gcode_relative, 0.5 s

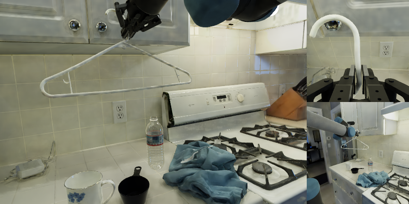R 606 150 469, 89 4 -46, -1 -99 -10, 8. Camera 104 401 359, 83 -54 -16, -55 -84 -4

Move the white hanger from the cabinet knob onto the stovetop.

G91 G1 X-14.0 Y-67.6 Z-54.6 A-1.4 B10.7 C1.4 S0.4
